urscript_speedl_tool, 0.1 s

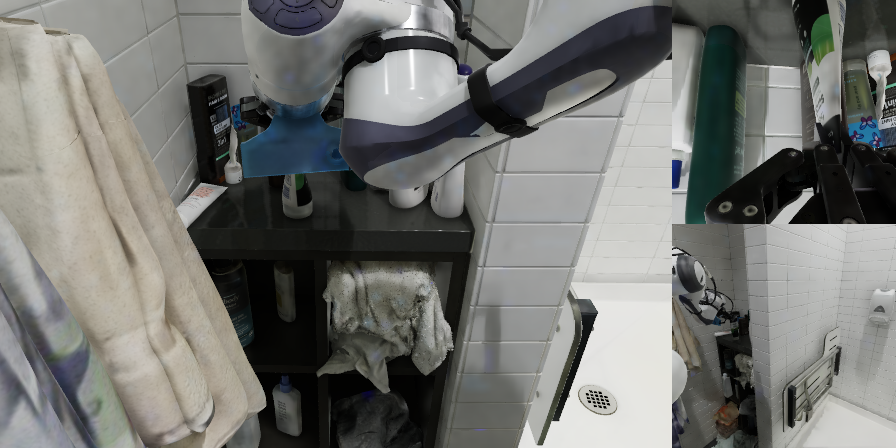R -60 256 658, -9 61 79, -99 0 -11, 9. Camera 397, 0 54 84, 100 0 0

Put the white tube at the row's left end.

speedl(in_tool([0.004, -0.001, 0.004, 0.00, 0.00, 0.00]), a=5)
rq_move(111)
